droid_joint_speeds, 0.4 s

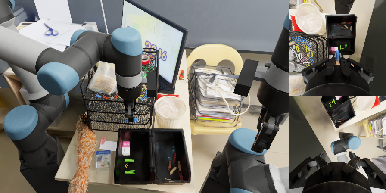R joints -160 -141 105 -49 -90 19, -128 -327 409, 0 -8 -100, 91 -41 3, 85. L joints -218 -105 116 -101 -90 -21, 27 0 258, -1 -1 -100, -100 -9 1, 9. Camera -448 -87 794, 73 6 -68, 10 -99 2

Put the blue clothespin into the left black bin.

[0.00, 0.00, 0.00, 0.00, 0.00, 0.00, 0.00, -0.13, 0.44, 0.40, -0.71, 0.23, -0.19, 1.00]
